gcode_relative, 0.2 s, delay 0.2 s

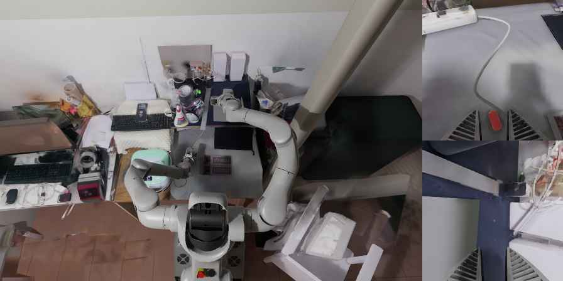R 793 -73 459, 77 5 -64, 63 8 77, 28. L 586 140 24, 67 -7 -74, -11 -99 -1, 33. Camera -183 -16 1597, 49 1 -87, 3 -100 0

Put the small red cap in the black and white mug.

T1 G91 G1 X0.0 Y0.0 Z0.0 A0.0 B0.0 C0.0 S29.9
T2 G91 G1 X0.3 Y-0.1 Z-0.2 A-0.1 B-0.1 C0.0 S6.3
